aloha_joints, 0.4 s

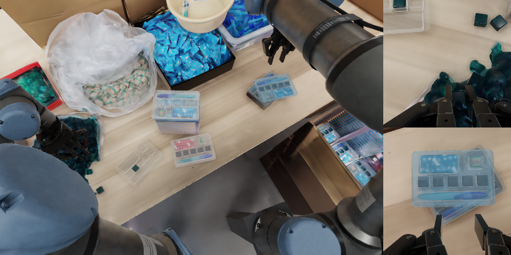R joints -100 -116 -84 -87 89 -185, 548 -461 132, -28 3 -96, 10 99 0, 40. L joints -64 -112 -105 -80 90 179, 452 303 39, -42 -20 -89, -44 90 1, 18. Camera 165 0 760, 34 -11 -93, -33 -95 0
[-1.117, -1.960, -1.840, -1.396, 1.571, 3.119, 0.21, -1.739, -2.026, -1.460, -1.512, 1.554, -3.222, 0.46]

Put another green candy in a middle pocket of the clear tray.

[-1.149, -1.885, -1.857, -1.453, 1.556, 3.090, 0.13, -1.739, -2.026, -1.460, -1.512, 1.554, -3.222, 0.45]
